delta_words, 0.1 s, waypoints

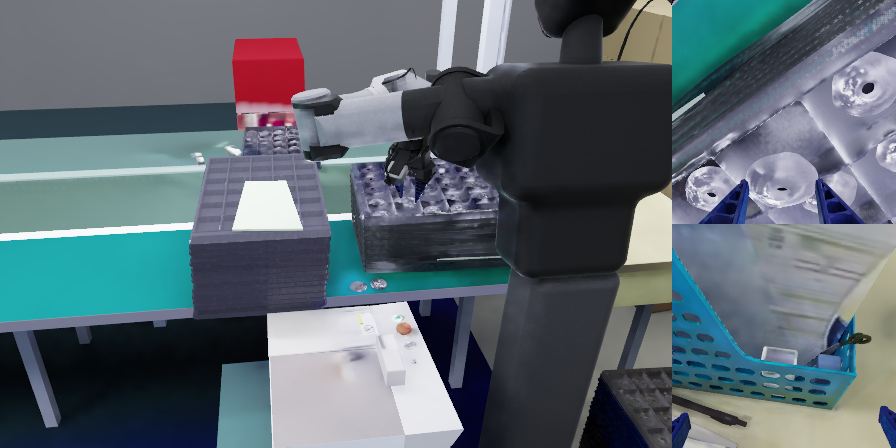R 709 578 1486, -28 58 76, 93 -4 38, 103. L 181 615 1260, 1 100 10, -87 -4 50, 39. Camera 813, 0 48 88, 100 0 0

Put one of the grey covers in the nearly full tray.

L right 2 down 3 tipaway 0 close 15
